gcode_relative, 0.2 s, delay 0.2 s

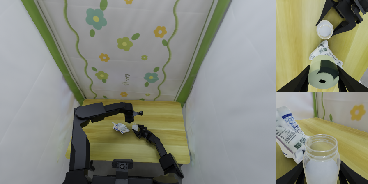R 488 -29 43, 58 81 -8, 82 -58 0, 52. L 489 14 181, 0 1 -100, -99 -14 0, 45. Camera -43 -70 1219, 62 2 -78, 4 -100 1

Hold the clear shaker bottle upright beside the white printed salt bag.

T1 G91 G1 X0.1 Y0.7 Z0.0 A0.0 B0.0 C0.0 S11.9
T2 G91 G1 X-1.4 Y-9.4 Z-4.8 A-0.1 B0.1 C-0.9 S0.0
